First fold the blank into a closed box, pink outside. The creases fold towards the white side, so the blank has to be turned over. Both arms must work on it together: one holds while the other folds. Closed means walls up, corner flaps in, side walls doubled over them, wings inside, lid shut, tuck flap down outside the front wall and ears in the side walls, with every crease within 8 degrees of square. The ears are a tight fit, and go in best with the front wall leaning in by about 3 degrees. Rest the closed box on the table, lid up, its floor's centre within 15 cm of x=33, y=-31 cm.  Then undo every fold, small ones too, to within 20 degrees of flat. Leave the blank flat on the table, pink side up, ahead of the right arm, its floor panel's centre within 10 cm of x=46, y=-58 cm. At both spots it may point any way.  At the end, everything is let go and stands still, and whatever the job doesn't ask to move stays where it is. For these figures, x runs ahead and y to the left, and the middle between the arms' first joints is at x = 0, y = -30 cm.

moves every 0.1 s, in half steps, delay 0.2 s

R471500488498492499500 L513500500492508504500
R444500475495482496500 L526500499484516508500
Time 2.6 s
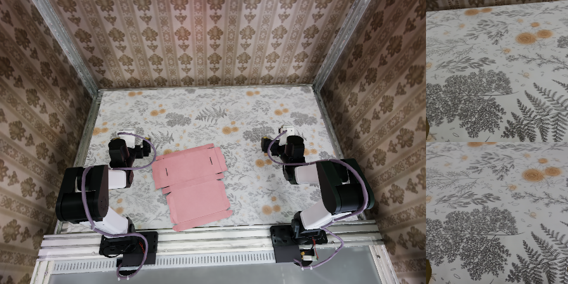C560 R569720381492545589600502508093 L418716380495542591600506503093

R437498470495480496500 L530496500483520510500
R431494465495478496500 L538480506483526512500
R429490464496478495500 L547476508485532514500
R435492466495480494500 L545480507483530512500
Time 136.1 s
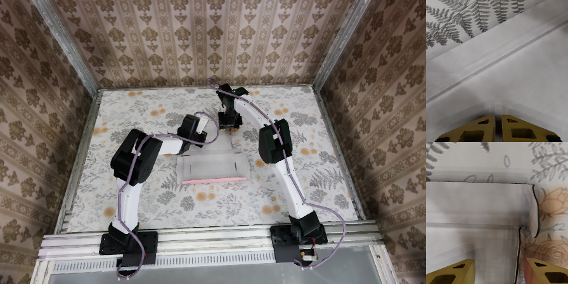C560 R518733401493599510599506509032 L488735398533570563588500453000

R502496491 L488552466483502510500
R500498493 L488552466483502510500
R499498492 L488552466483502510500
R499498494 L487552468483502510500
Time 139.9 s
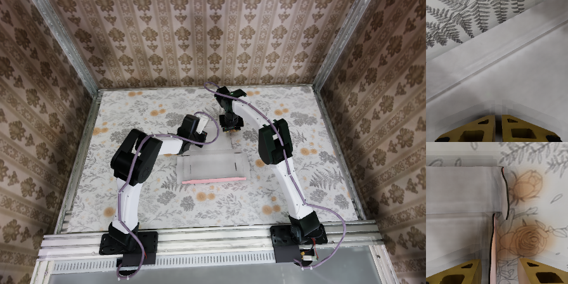C560 R522734399506599512600493507023 L489735398533570563588500453000

L488552466483502510500
L488552466483502510500
L488552466483502510500
L488552466483502510500
L488552466483502510500
L488552466483502510500
L488552466483502510500
L487552468483502510500
L487552468483502510500
R501504498 L488552466483502510500
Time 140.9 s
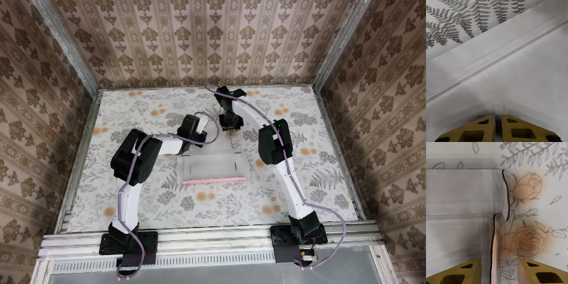C560 R522733400505599513600494507023 L489735398533570563588500453000

R501504498 L487550468483502510500
R501504498 L487552468483502510500
R501504498 L488552466483502510500
R501504498 L488552466483502510500
R501504498 L488552466483502510500
R501504498 L488552466483502510500
R501504498 L488552466483502510500
R501504498 L488552466483502510500
R501504498 L488552466483502510500
L488552466483502510500
L488552466483502510500
L488552466483502510500
L488552466483502510500
L487552468483502510500
L488552466483502510500
L488552466483502510500
R501504498500500500477 L488552466483502510500
R501502498500500500477 L487552468483502510500
R501504498498500499493 L487552468483502510500
R504504495 L488552466483502510500
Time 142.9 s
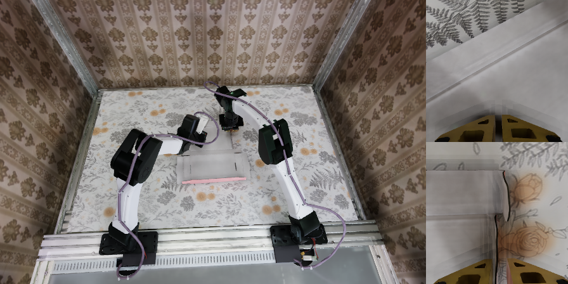C560 R522733400505599513600494507004 L489735398534570563588500453000

R504504498 L488552466483502510500
R504502498 L488552466483502510500
R504502498 L488552466483502510500
R504502498 L488552466483502510500
R504502498 L488552466483502510500
R504502498 L488552466483502510500
R502502497 L488552466483502510500
R502502497 L488552466483502510500
R504502498 L488552466483502510500
R504502498 L487552468483502510500
L488552466483502510500
L488552466483502510500
L488552466483502510500
L488552466483502510500
L488552466483502510500
L488552466483502510500
L488552466483502510500
L487552468483502510500
L488552466483502510500
L488552466483502510500
R501502498498500499515 L488552466483502510500
R501502498498500499515 L488552466483502510500
R501502498500500500511 L487552468483502510500
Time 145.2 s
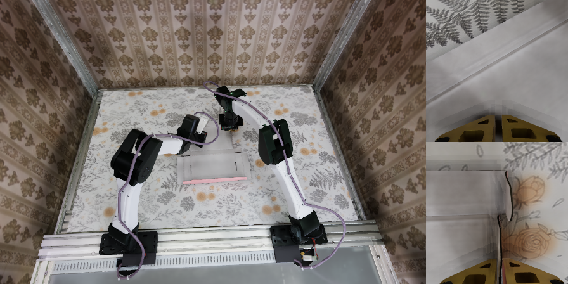C560 R522733400505599513600494507004 L489735398534570563588500453000

R492500504 L488552466483502510500
R490498507504500505500 L488552466483502510500
R490498507504500505500 L488552466483502510500
R490498507504500505500 L488552466483502510500
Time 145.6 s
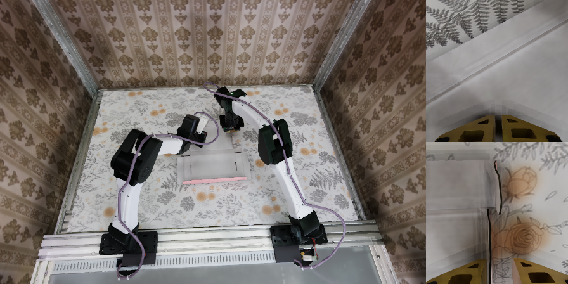C560 R523734399508599512599491507015 L489735398534570563588500453000

R490498507504500505500 L488552466483502510500
R491498506504500505500 L487552468483502510500
R492498504 L488552466483502510500
R494498501 L488552466483502510500
R494494501 L488552466483502510500
R496494499 L488552466483502510500
R498494499 L488552466483502510500
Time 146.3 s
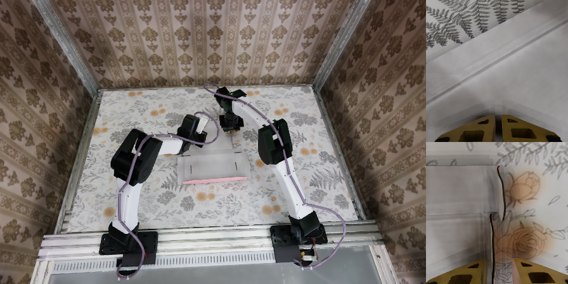C560 R523734399507599513599492507015 L489735398534570563588500453000

R498494499 L488552466483502510500
R498492499 L488552466483502510500
R499492502 L488552466483502510500
R500492500 L488552466483502510500
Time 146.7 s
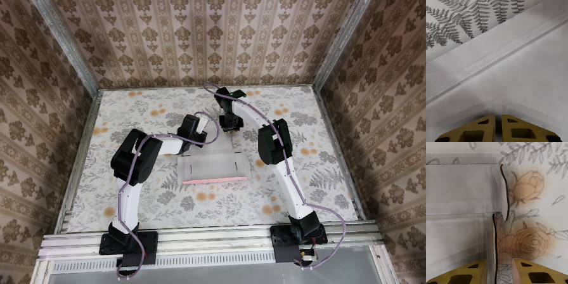C560 R522735399506599512600493507015 L489735398534570563588500453000

R499492502 L488552466483502510500
R499492502 L488552466483502510500
R499492502 L488552466483502510500
R499492502 L488552466483502510500
R499492502 L487552468483502510500
R498492503 L487552468483502510500
R499492502 L488552466483502510500
R499492502 L488552466483502510500
R499492502 L487552468483502510500
R499494502 L488552466483502510500
R499494502 L488552466483502510500
R499496502 L488552466483502510500
L488552466483502510500
L488552466483502510500
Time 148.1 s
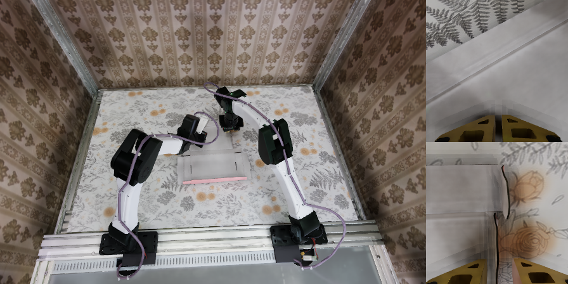C560 R522734399506599513600493507015 L489735398534570563588500453000

L488552466483502510500
R500486500 L493524480483502510500
R500470500 L496498492483502510500
R500464503 L499484502483502510500
R500454500 L484460498487502508500
R505458494 L471436498492502504500
R506460489494500498500 L463414499
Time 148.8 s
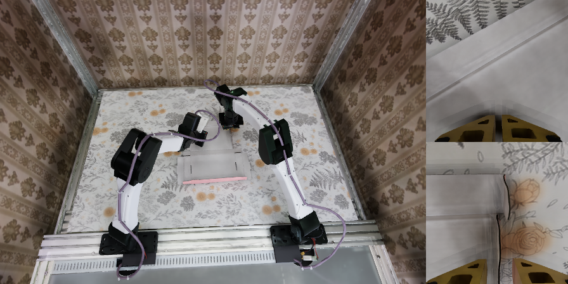C560 R521729401504599515600495507015 L488735398531576558588500453000

R508478486492500497500 L463412502490494500500
R509496484491500496500 L474412511485488496500
R510514483489500494500 L490408520483482492500
R509516484489500494500 L496412522480476490500
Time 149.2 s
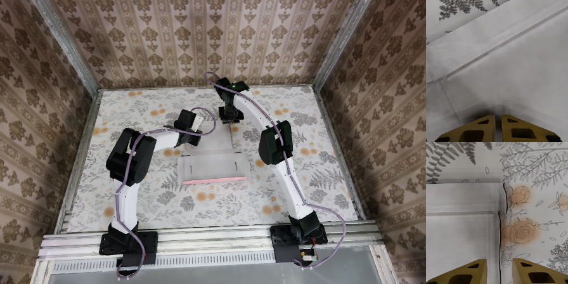C560 R521722402503598517600496507015 L480734396525583550590499457000

R499516484500490500500 L490430513474472491514
R492514481511480506500 L485452506469470491508
R483512480521472508500 L481472498463470492508
R464490498535466517500 L479480494459470494500
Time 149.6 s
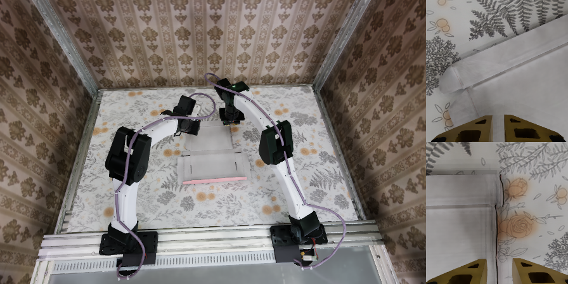C560 R522724399504599514600494508015 L479724400522586546594493468007

R448478519545464524500 L480474493460468493508
R448480523546464525500 L483468492462468491505
R452488521545464524495 L483466490462468491508
R454492518543462523495 L484468488460470493506
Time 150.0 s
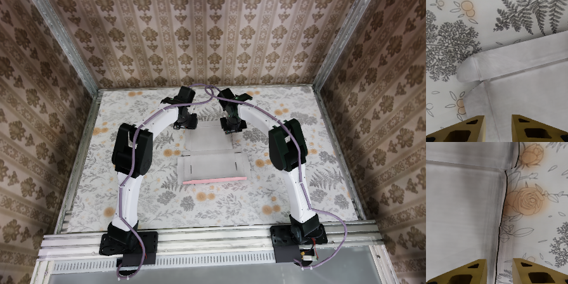C560 R521725392496597525597498523015 L475724402515594530598488488016

R452490517543462523495 L488474483469478494509
R449484514545462524500 L495478476479488494506
R448480516546462522500 L501478473486494495508
R446476515546462522500 L506476485494498495506
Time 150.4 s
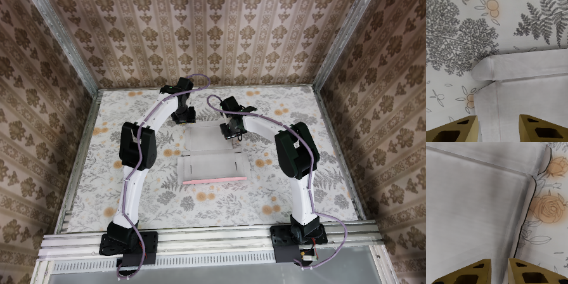C560 R519727390484592537593501538008 L472723403513597519599486502027

R450498520538470519500 L509474494499500494500
R453520522528478516500 L510472500502500494500
R463518522520486513492 L510474503505500494500
R471514518514490508492 L508478503504500495500
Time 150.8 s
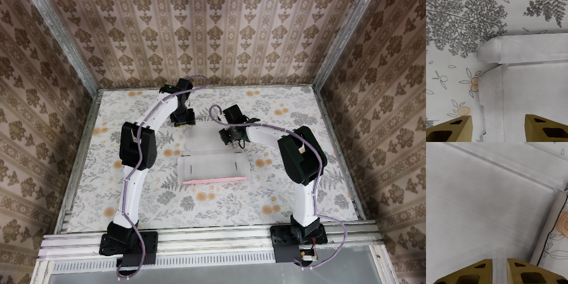C560 R515728389473584546587501550008 L472722400514598515599486504032

R480518513509492504500 L505482504
R485524506504494501500 L502482504
R488526503503494500500 L502486504
R491540498502494501500 L502490501
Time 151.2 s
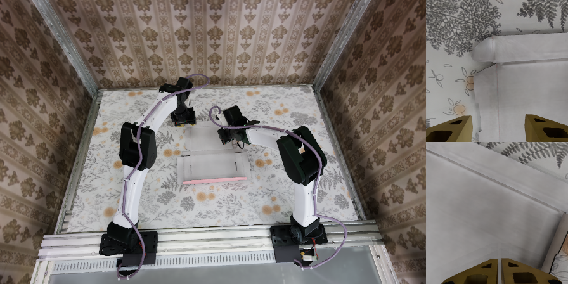C560 R513727391469581550586501552000 L473721401515598515599484504032

R495550494 L500490500
R501558488 L500490500
R503550490 L500490500
R501542496 L500490500
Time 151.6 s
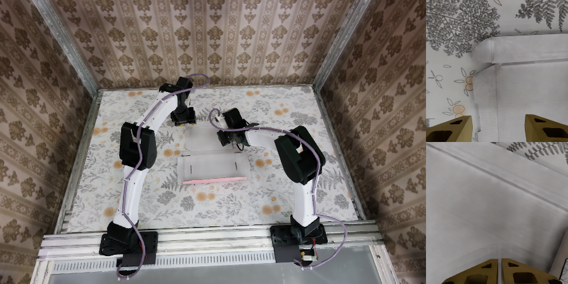C560 R513731391468581550585501553000 L473721401515598515599484504032

R500534497 L500490500
R500532497 L500490500
R500528497 L499492502
R502534494 L499492502
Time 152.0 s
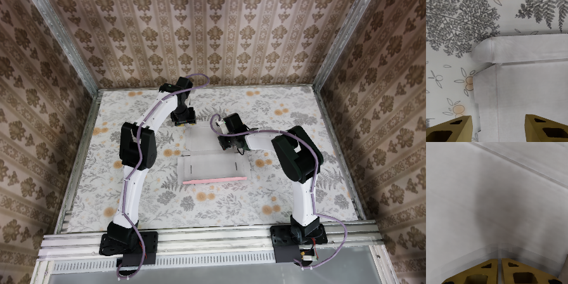C560 R513735389467580551585501553000 L473721401515598515599484504032

R504540491
R507544488
R509550484495500496500
R509550484494500495500
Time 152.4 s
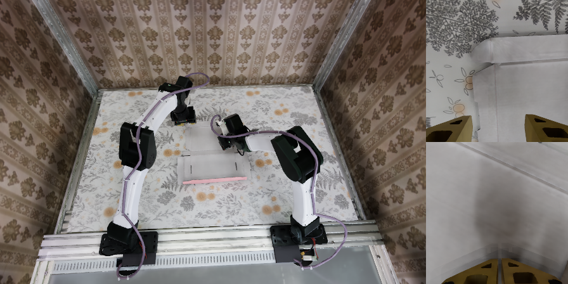C560 R513735390466578552584501553000 L473720401516597516599484504032

R510550483492500494500
R512550481489500492500
R513550480489500492500
R513552480489500492500
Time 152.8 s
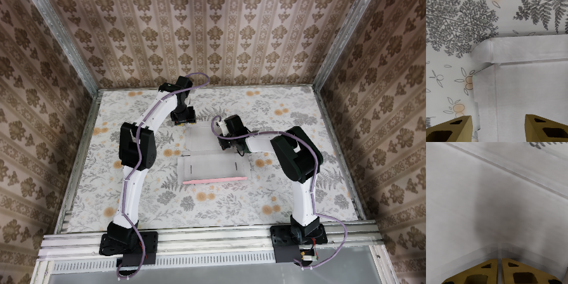C560 R512735391465576554584501554000 L473720401516597516599484504032

R513552480489500492500
R513550480487500490500
R515550476487500490500
R517550475486500489500
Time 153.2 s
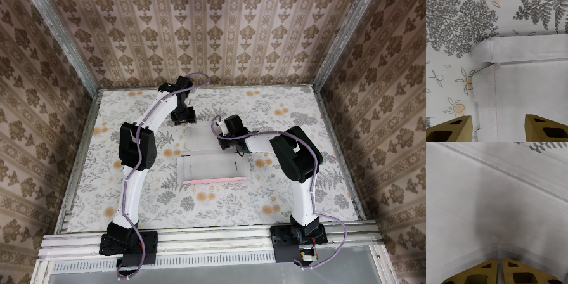C560 R512735391464575556584501554000 L473720401516597516599484504032

R517550475486500489500
R518550473486500489500
R516550472486500489500
R518550473486500489500 L494524518504502495500
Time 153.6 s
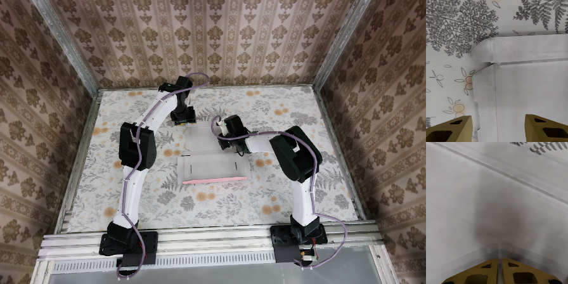C560 R512735392464575556584501554000 L473720401516597516599484504032

R518550473484500488500 L487542533507504490500
R516550472484500488500 L487546530507504490500
R516550472484500488500 L485554536508506489500
R518550473484500488500 L491552538510508487500
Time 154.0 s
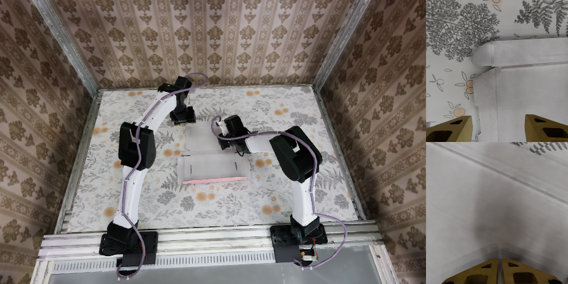C560 R512735392464575556584501554000 L472721402517597517598482504032

R516550472483500490500 L498550539511510486500
R516550472483500490500 L499554534510508487500
R518550473484500488500 L501552526506508492500
R518548473484500488500 L502548517502506494500
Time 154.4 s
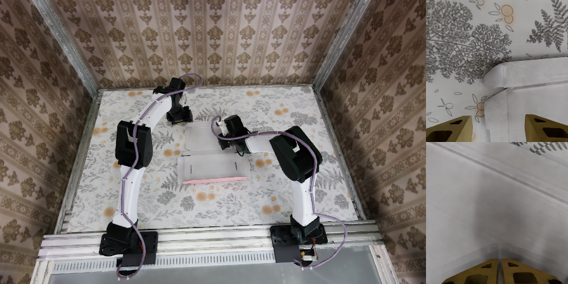C560 R512735392464575556584501554000 L469725407522595522597477502032

R518550473484500488500 L506542512501506496500
R518550473484500488500 L505552506498506496500
R518550473484500488500 L504558505
R518550473484500488500 L500564503
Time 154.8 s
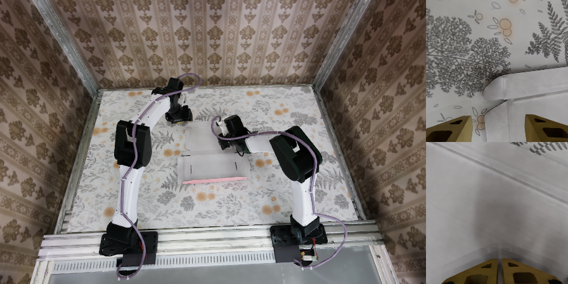C560 R512735392464575556584501554000 L470725409525594524597475500032

R516550472484500488500 L502570501
R518550473484500488500 L502572501496504499500
R516550472483500490500 L502574501494502501500
R516550472483500490500 L502570501494502501500
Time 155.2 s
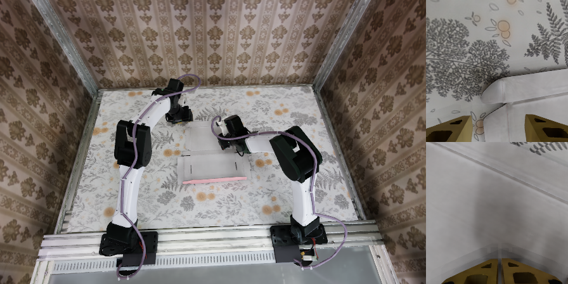C560 R512735392464575556584501554000 L470727409525594525597474500032

R518550473484500488500 L502566501494502501500
R518550473484500488500 L500566500493502500500
R518550473484500488500 L500568497493502500500
R518550473484500488500 L500568497492502501500
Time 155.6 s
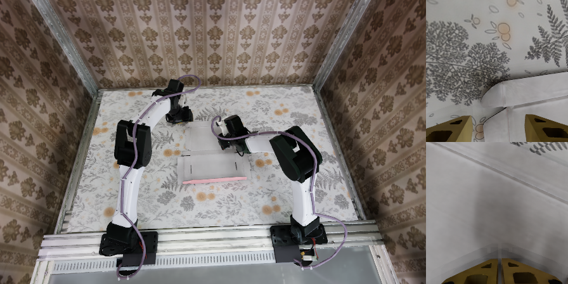C560 R512735392464575556584501554000 L470727409525593526597474499032

R518550473484500488500 L499560494492502501500
R518550473484500488500 L500538497494502501500
R518550473484500488500 L500510500
R518550473483500490500 L500504500
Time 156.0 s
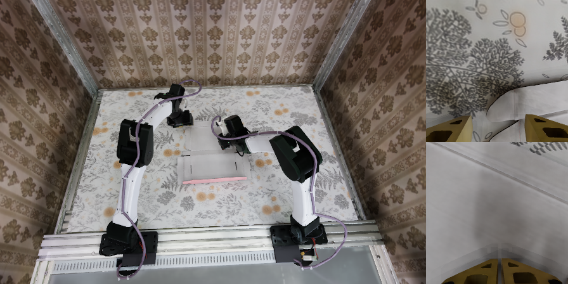C560 R512735392464575556584501554000 L470735409525594523597475500032

R516550472483500490500 L500504497
R518550473484500488500 L498504496
R518550473484500488500 L498504496
R518550473484500488500 L498506496
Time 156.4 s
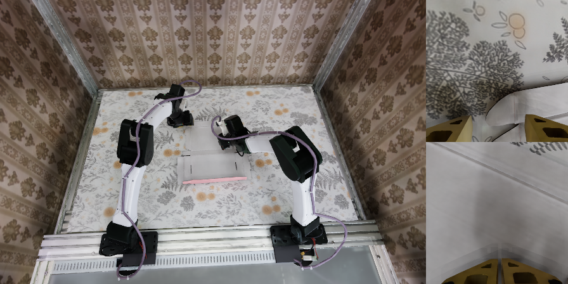C560 R512735392464575556584501554000 L470735409526594523597474499032

R518550473484500488500 L505504496
R518550473484500488500 L511504498
R516550472484500488500 L518504499
R516550472484500488500 L523504500
R518550473483500490500 L519498502
R516550472483500490500 L519494502
R518550473484500488500 L518490499
R518550473484500488500 L518486496
R518550473484500488500 L521484496497496508500
R516550472484500488500 L525482497496494515500
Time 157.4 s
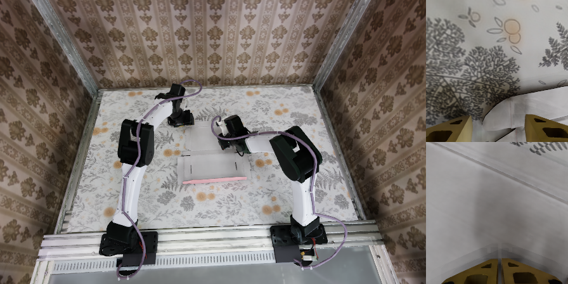C560 R512735392464575556584501554000 L471735410526594523596474499032

R518548473484500488500 L522482497496494515500
R518550473483500490500 L516482495499494512500
R516550472483500490500 L516482495499496504500
R516550472484500488500 L516482495
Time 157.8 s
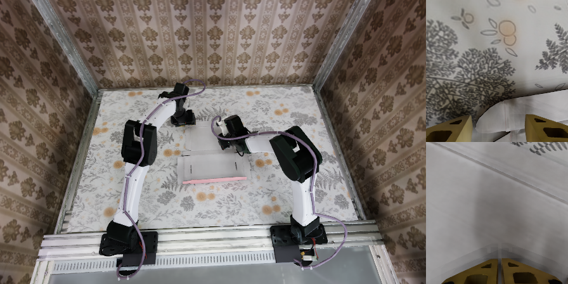C560 R512735392464575556584501554000 L472735410521595522598479500032

R518550473484500488500 L516480495
R518550473484500488500 L516480495
R516550472483500490500 L516482495
R518550473483500490500 L515486496
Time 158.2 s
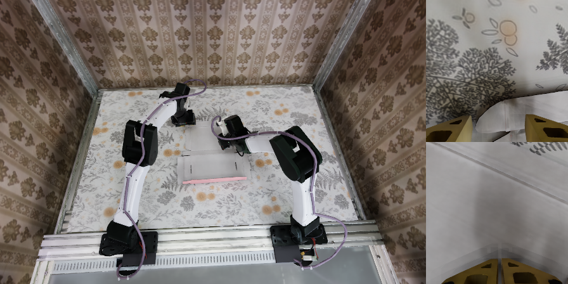C560 R512735392464575556584501554000 L472735410518596522598481501032

R518550473484500488500 L514490498
R518550473484500488500 L512492497
R518550473484500488500 L511494498
R516550472484500488500 L503496502
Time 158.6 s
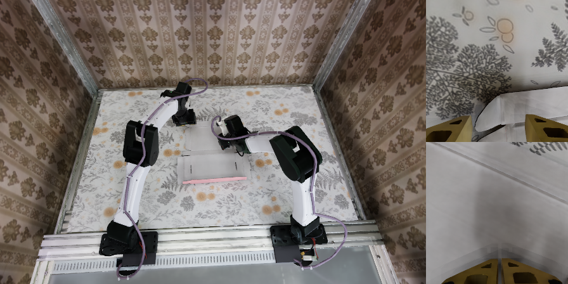C560 R512735392464575556584501554000 L474733410518596522598481502032

R518550473483500490500 L487496508
R518550473483500490500 L480496510
R518550473484500488500 L484496508
R516550472484500488500 L486498509
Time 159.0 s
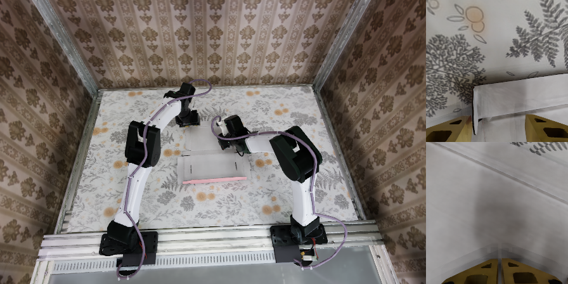C560 R512735392464575556584501554000 L477733408520596521598480500032

R516550472484500488500 L487498508
R518550473483500490500 L491496506
R518550473483500490500 L496498505
R518550473484500488500
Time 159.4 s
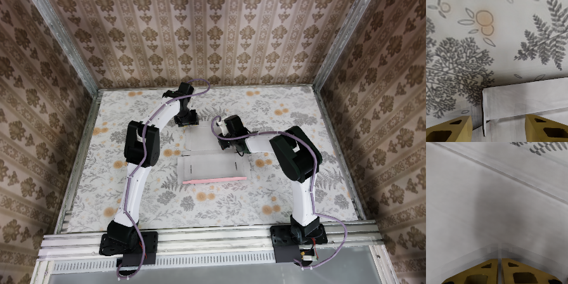C560 R512735392464575556584501554000 L475733409520596521598480501032

R518550473484500488500
R516550472483500490500
R516550472483500490500
R518550473484500488500
R518550473484500488500
R516550472484500488500
R516550472484500488500
R518550473483500490500 L498502499504496515500
R516550472483500490500 L494506501507492530500
R518550473484500488500 L486510502509488544500
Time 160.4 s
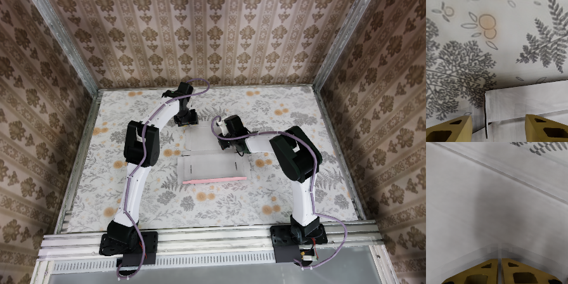C560 R512735392464575556584501554000 L475733409519596522598480501032

R518550473484500488500 L491512498510486550500
R518550473483500490500 L490518493504488538495
R518550473483500490500 L481530486495490526495
R516550472484500488500 L474530485491490518500
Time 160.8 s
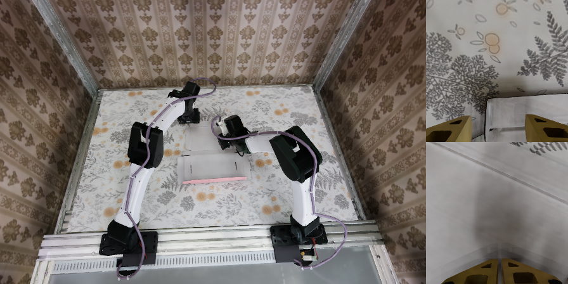C560 R512735392464575556584501554000 L476731412501595531600498503031

R516550472484500488500 L477526488490492513500
R518550473484500488500 L481522488493494510500
R516550472483500490500 L484522488493494510500
R518550473483500490500 L487522490492496507494
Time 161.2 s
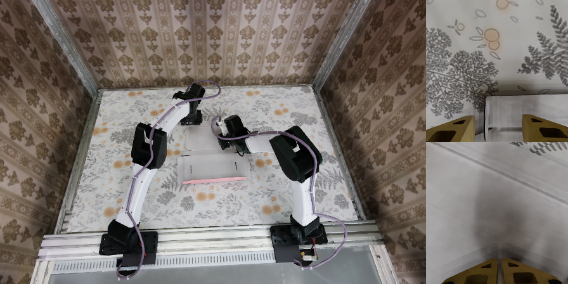C560 R512735392464575556584501554000 L475732411496595531600502504028

R518550473484500488500 L490518490494496505494
R516550472484500488500 L495510494
R516550472483500490500
R518550473483500490500 L502494501
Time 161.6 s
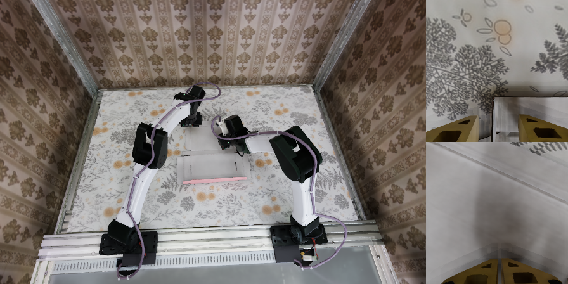C560 R512735392464575556584501554000 L474735410493596528600506506023

R518550473484500488500 L502496501
R516550472484500488500 L502496501
R518550473484500488500 L502496501
R518550473483500490500 L502496501
R516550472483500490500 L502496501
R518550473484500488500 L502496501
R518550473484500488500 L502496501
R516550472483500490500 L502496501
R518550473483500490500 L502496501
R518550473484500488500 L502496501
R516550472484500488500 L502496501
R518550473484500488500
R518550473483500490500 L502496501
R516550472483500490500 L502496501
R518550473484500488500 L502496501
R518550473484500488500 L502496501
R518550473483500490500
R516550472483500490500 L502496501
R518550473484500488500
R518550473484500488500
R516550472483500490500 L500498500500500500478
R516550472483500490500 L500498500500500500478
R518550473484500488500 L500498500500500500493
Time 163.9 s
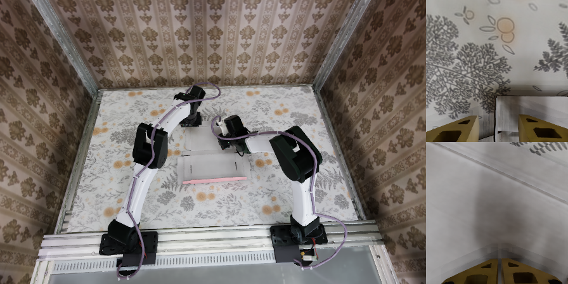C560 R512735392464575556584501554000 L474735410493596528600506506008

R518550473484500488500
R518550473483500490500
R518550473483500490500
R518550473484500488500
R518550473484500488500
R518550473484500488500
R518550473483500490500
R518550473483500490500
R518550473484500488500
R518550473484500488500
R518550473483500490500
R518550473483500490500
R516550472484500488500
R518550473484500488500
R518550473483500490500
R518550473483500490500
R516550472484500488500
R518550473484500488500
R518550473483500490500
R518550473483500490500
R518550473484500488500
R518550473484500488500 L500500500500500500516
R518550473483500490500 L500500500500500500516
R518550473483500490500 L500500500500500500512
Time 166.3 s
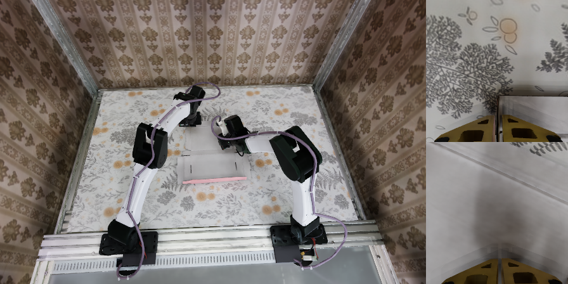C560 R512735392464574556584501554000 L473735410492596528600506507002

R518550473483500490500 L497504498
R518550473484500488500 L497506498
R518550473484500488500 L497506498
R516550472483500490500 L497506498
R518550473483500490500 L497506498
R518550473484500488500 L497506498
R518550473484500488500 L497506498
R518550473483500490500 L497506498
R518550473483500490500 L497504498
R518550473484500488500 L497504498
R518550473484500488500 L497504498
R518550473483500490500 L497504498
R518550473483500490500 L497504498
R516550472484500488500 L497504498
R518550473484500488500 L497504498
R518550473483500490500 L498504496
R518550473483500490500 L498504499
R518550473484500488500
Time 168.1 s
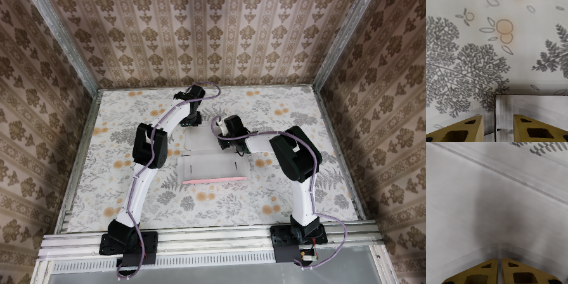C560 R512735392464574556584501554000 L474734410493596528600505506016

R518550473484500488500
R518550473483500490500
R518550473483500490500 L500486500
R516550472483500490500 L499472502501502498500
R516548472484500488500 L499458502
R518550473484500488500 L499444504502502494500
R518550473483500490500 L501444508505502494500
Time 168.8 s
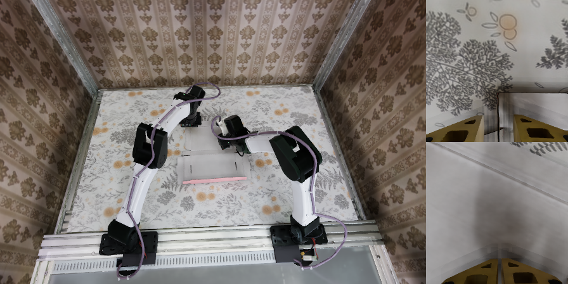C560 R512735392464574556584501554000 L473735409492596526600506506016

R518550473483500490500 L503452510505502494500
R516550472484500488500 L502464507505502494500
R516550472483500490500 L504464508505502494500
R518550473484500488500 L504464511506502492500
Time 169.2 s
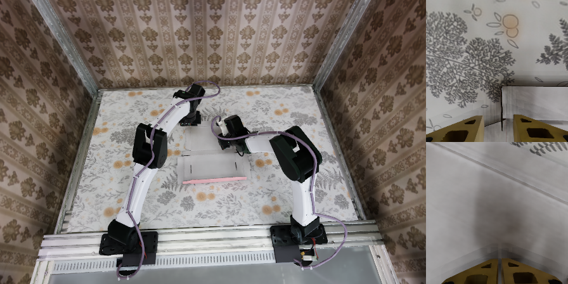C560 R512735392464574556584501554000 L473732409492596525600507506016

R518550473483500490500 L503464480496504485500
R518550473483500490500 L500466450487504478500
R518550473484500488500 L499468439484504478500
R518550473484500488500 L505472431481504476500
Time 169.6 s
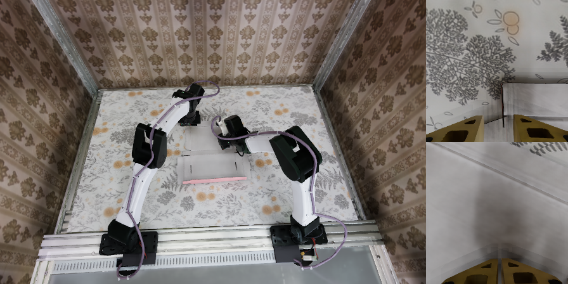C560 R512735392464574556584501554000 L472731405495597522600504506016

R518550473483500490500 L506482422478504473500
R518550473483500490500 L508492426478504476500
R518550473483500490500 L507492425477504475507
R516550472483500490500 L507490430479506474507
